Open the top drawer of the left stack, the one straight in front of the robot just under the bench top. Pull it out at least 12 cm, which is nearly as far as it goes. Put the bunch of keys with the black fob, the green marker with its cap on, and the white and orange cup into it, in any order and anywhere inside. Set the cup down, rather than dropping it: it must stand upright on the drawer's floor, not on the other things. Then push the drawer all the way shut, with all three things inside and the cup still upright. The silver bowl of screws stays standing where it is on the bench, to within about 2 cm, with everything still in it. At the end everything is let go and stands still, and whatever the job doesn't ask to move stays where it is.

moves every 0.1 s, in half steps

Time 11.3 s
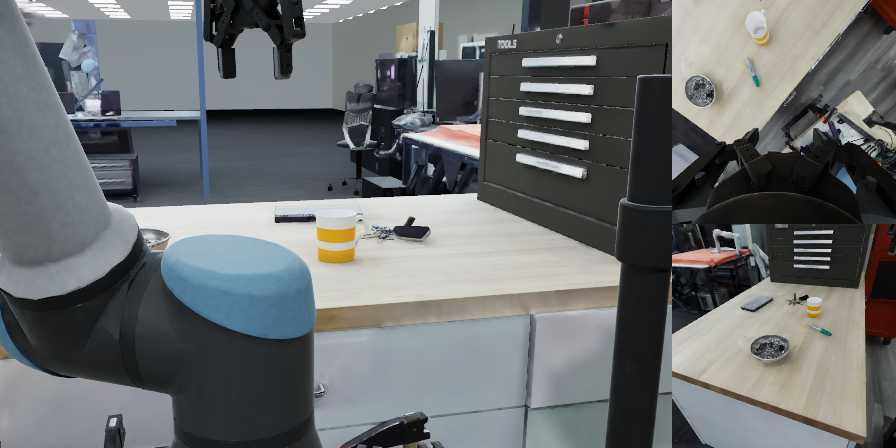C513 R476504459502600504579501438085

R504512501501490502460
R509522503499482504460
R521554508497456511460
R531580512495434518490
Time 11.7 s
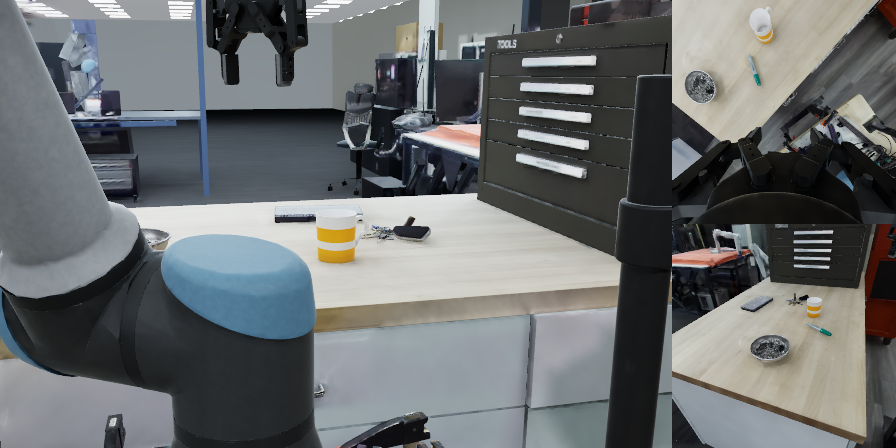C513 R477506460500600504583502445070

R544612514497410524460
R552636514500392529461
R557652510508380533475
R559660507513372536479
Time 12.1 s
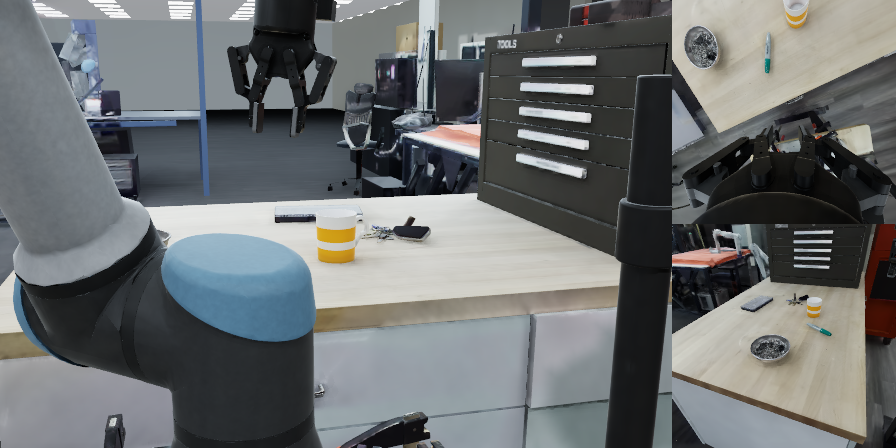C513 R482518462490599501597510477041

R557664504522370537483
R556668500530368539494
R553668495541368540500
R549670489551370539500
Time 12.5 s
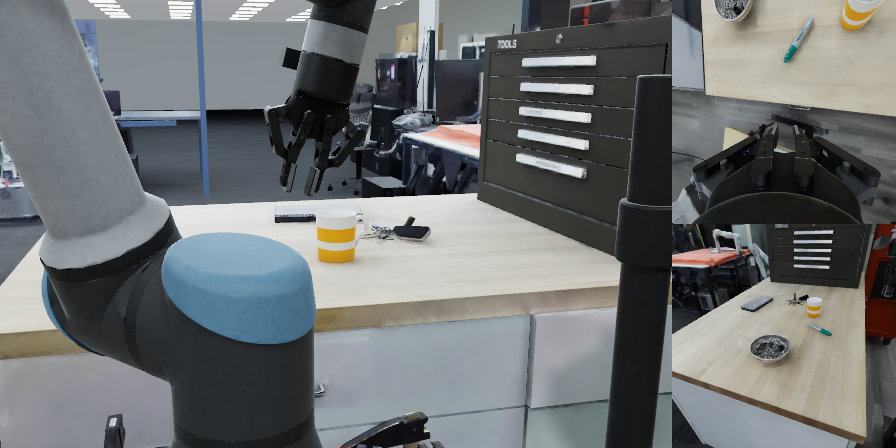C513 R489539463473596500590525536024

R544668487561372536500
R540668482569376536500
R534662479576382529500
R527658479581388526500
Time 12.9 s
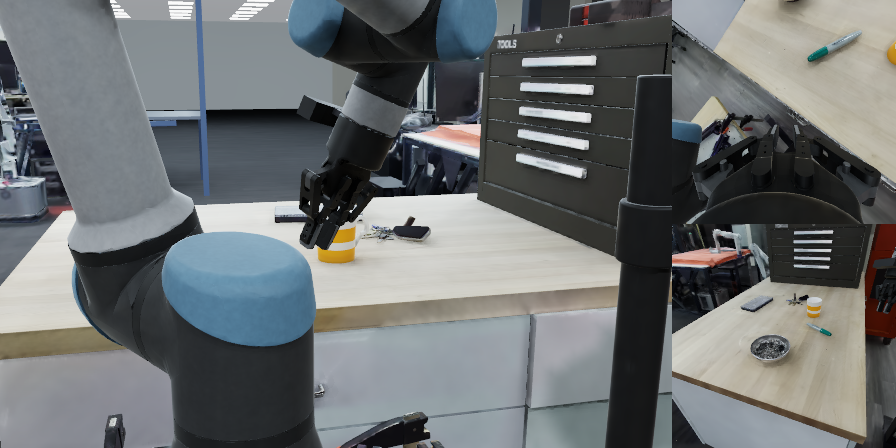C513 R494557461458591506558522578024

R521650479585396520500
R513642479586404516500
R504636480587414511500
R499628482585422506500
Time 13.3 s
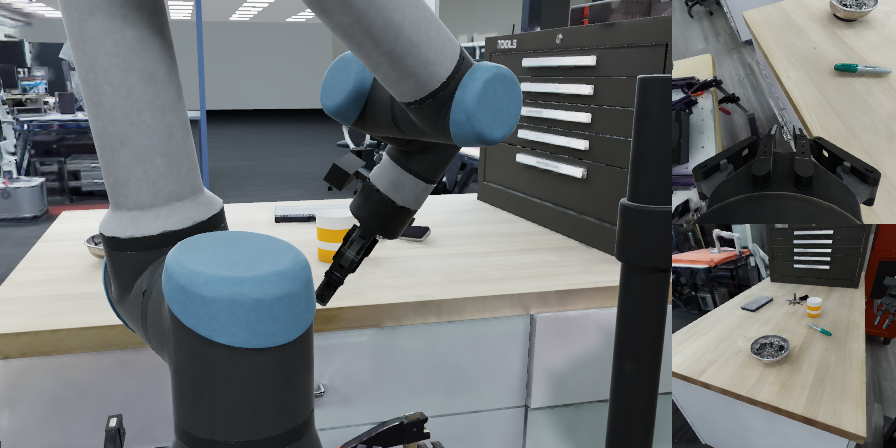C513 R497574459447583517521493598024

R490626482584430502500
R483624484583436498500
R473622485574448495500
R467620487563458494500
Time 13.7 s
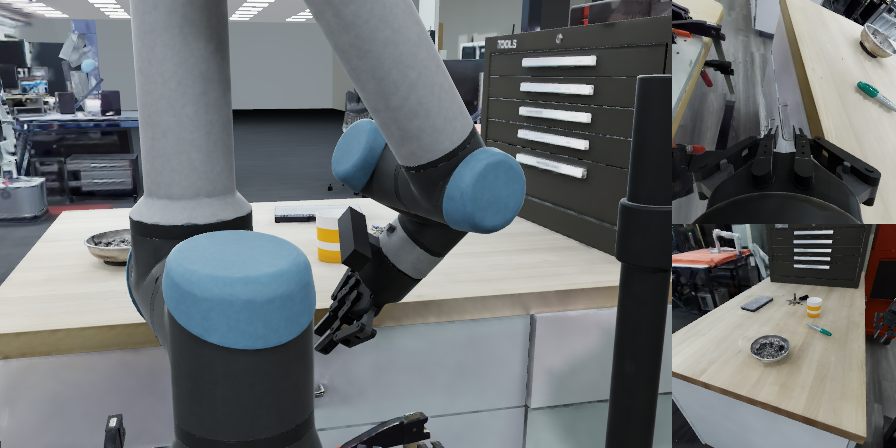C513 R496589458441575529494460592024

R466600491546470494500
R467582493532480497500
R475554495518488499500
R482534495510494499500
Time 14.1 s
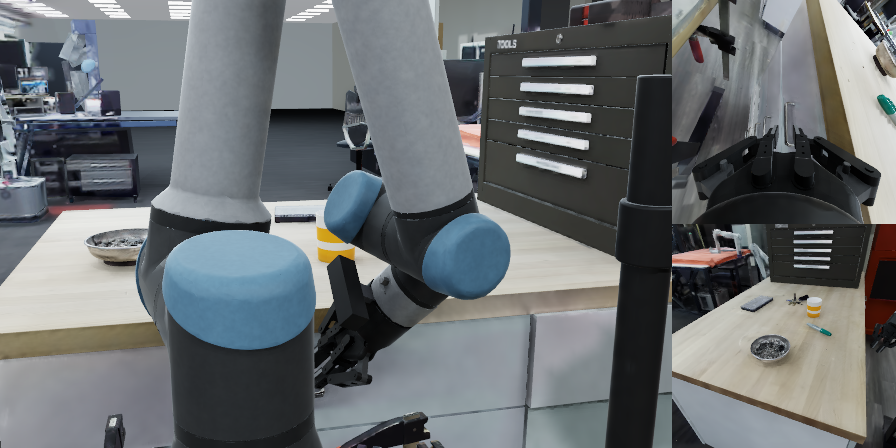C513 R492599457439572534484447583024

R489518497
R491510497
R493504498
R495502497
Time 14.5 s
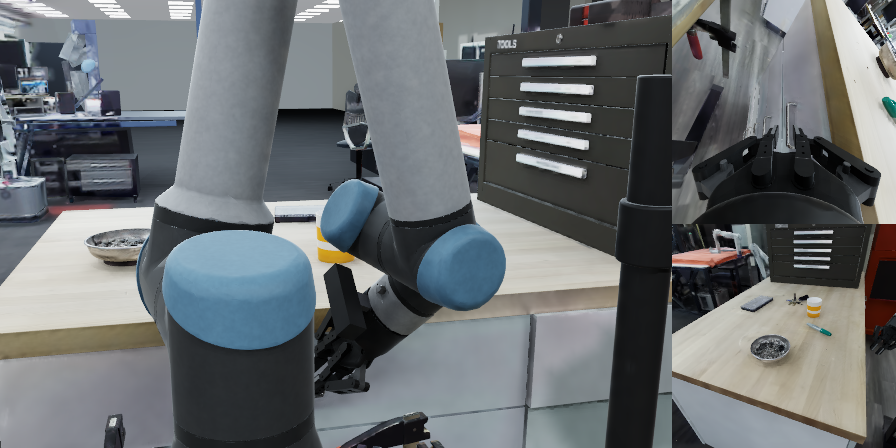C513 R491601457439571535483445582024

R496502499
hold
hold
hold
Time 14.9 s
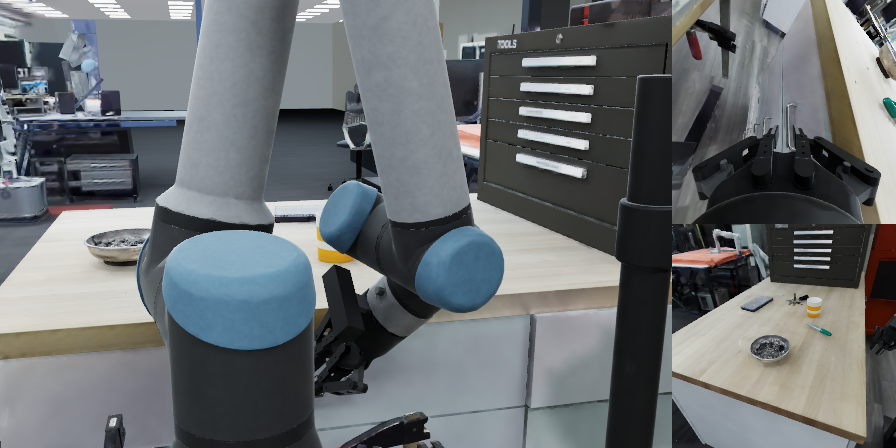C513 R491601457439571535484445582024

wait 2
R491508505
R481518508
R463536517
R449550524500498500500
R447552526
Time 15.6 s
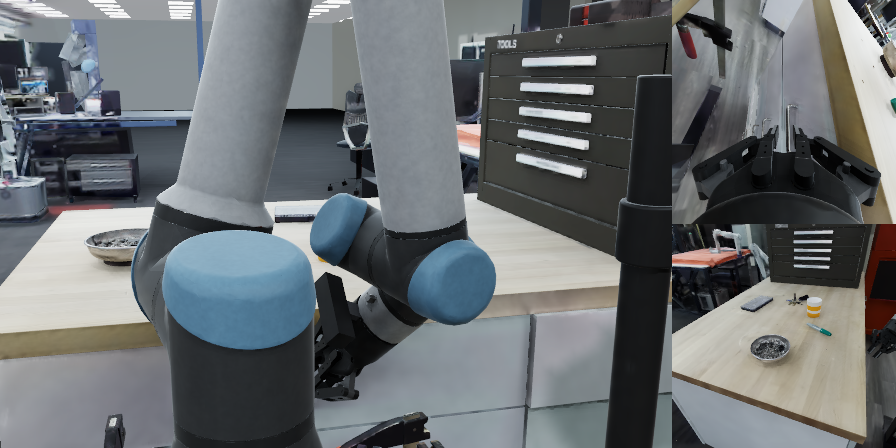C513 R488605459439571535484445582024

R449550526
R458542521
R465536517
R476524511500498500493
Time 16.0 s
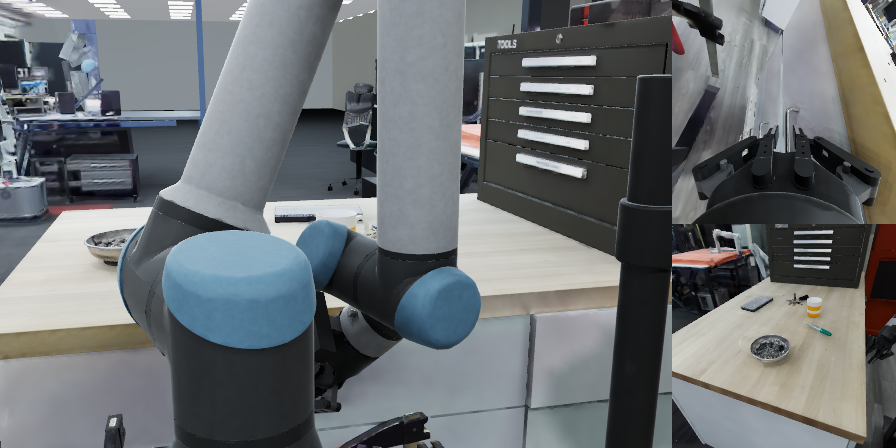C513 R482610461439571535483445582024

R484514509500498500493
R490506507500498500489
R493502506500500500489
R497500505500500500489
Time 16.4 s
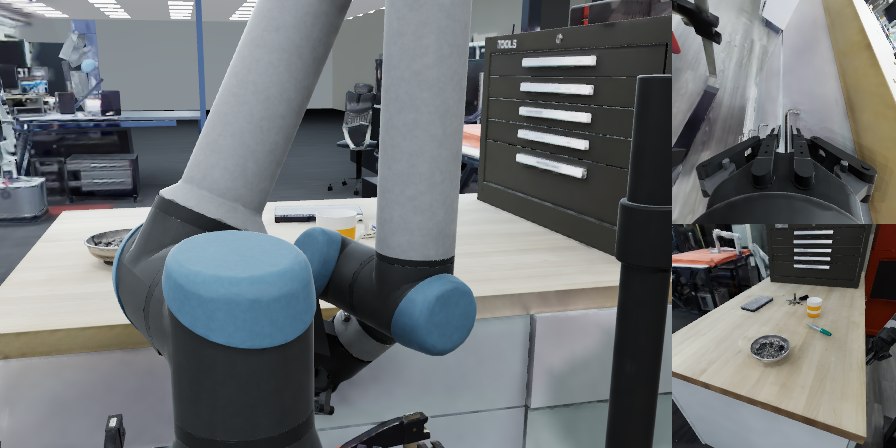C513 R481612462439571534483446582016

R499498502500500500493
R501500496500500500495
R503500489498500499500
R507500473496500499500
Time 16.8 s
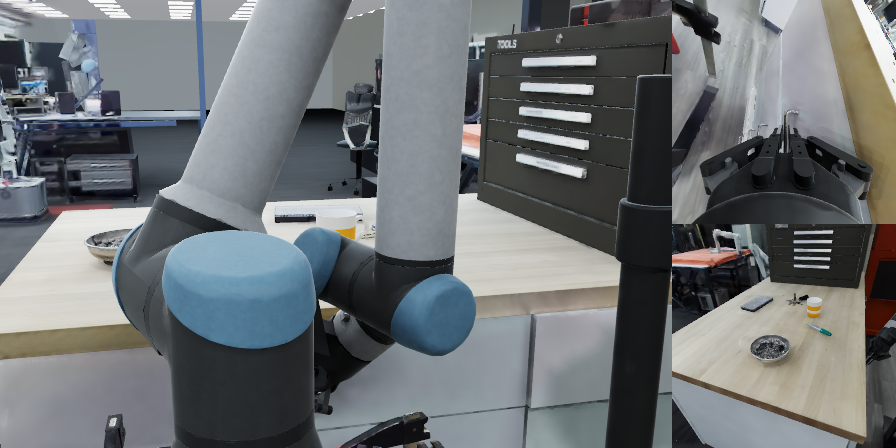C513 R481611462439571534483446582010

R510500455493500498500
R515500437491500498500
R516500422489500497500
R518500420489498497500
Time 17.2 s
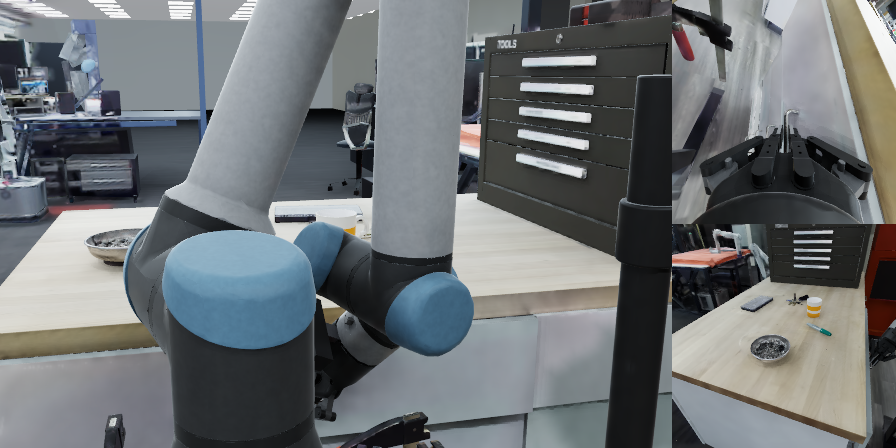C513 R482611455439572532483448584010

R516500422489498497500
R514500435491498497500
R511500447491500498500
R507500462496500499514
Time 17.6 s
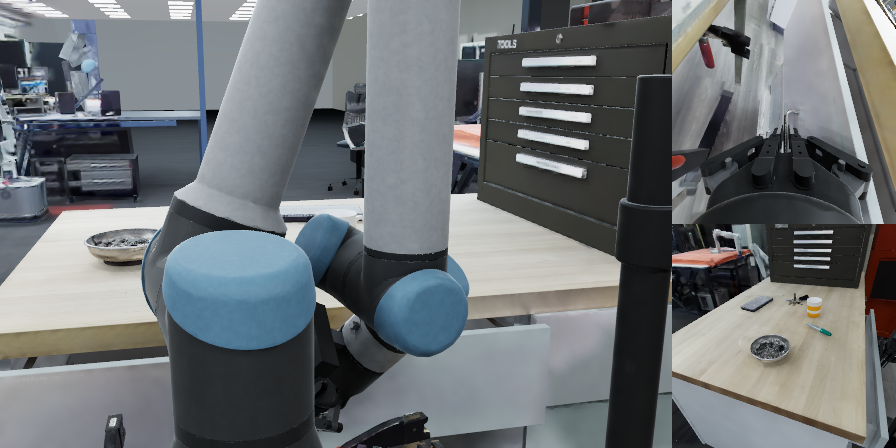C513 R484611448440574529482452586010

R507502473496500499514
R503502482498500499514
R503502489498500501514
R502502493500500500507
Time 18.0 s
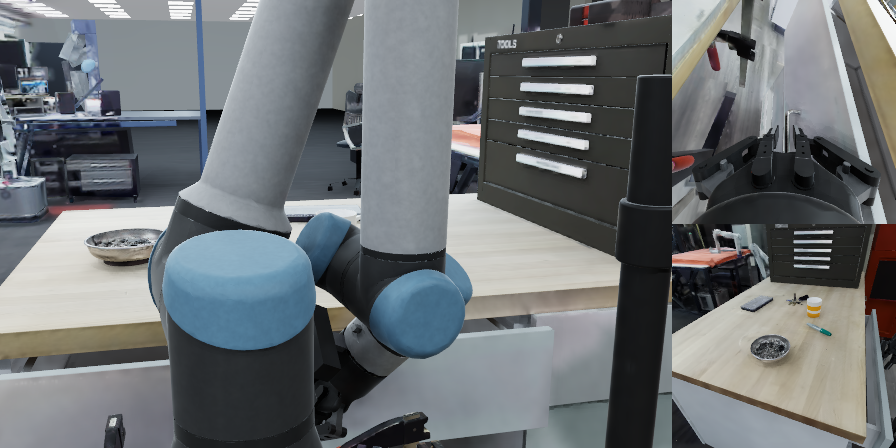C513 R484612445440575528482453587024

hold
hold
hold
hold
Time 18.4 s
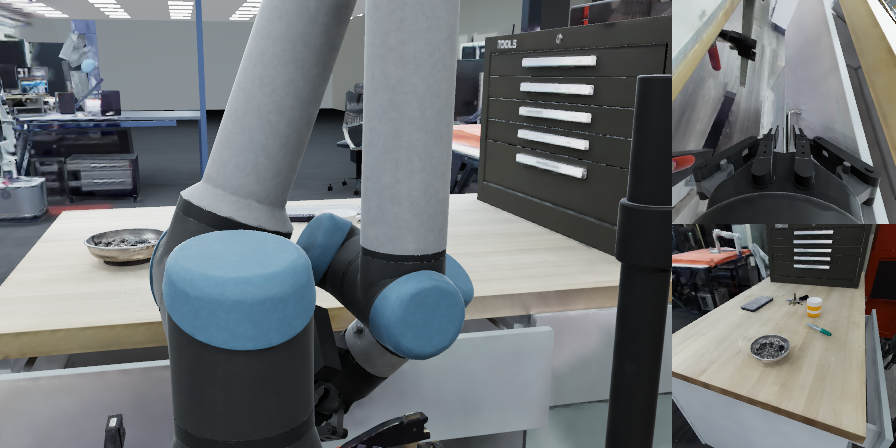C513 R485612445440575528482453586024

hold
hold
R509486495
R519472492499500498500
R527434486493502492516
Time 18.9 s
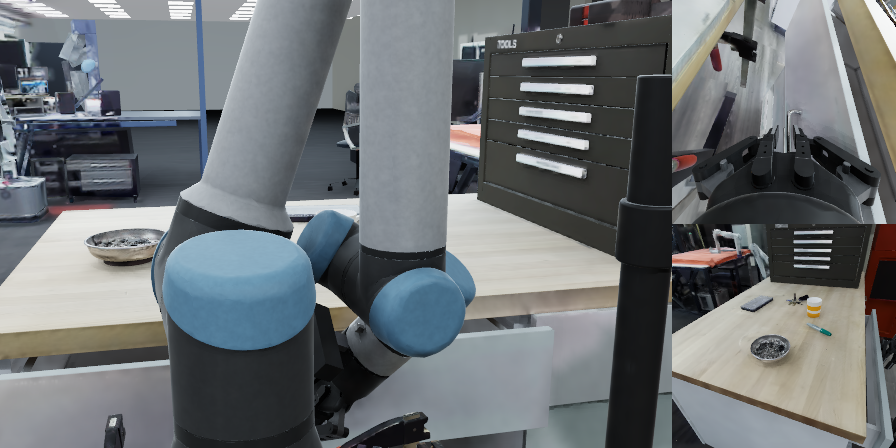C513 R485610444440575528482453586024

R534400481489504483516
R532370482481508472516
R526348484475512464516
R513356515467514453508
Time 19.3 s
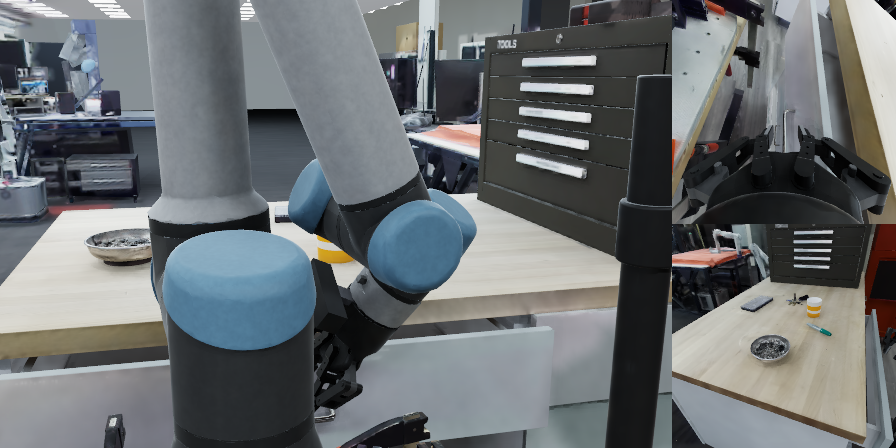C513 R489599442446580525481459589040

R503370545463514446500
R494412571466514448500
R490450591470512448500
R490496578480510462500
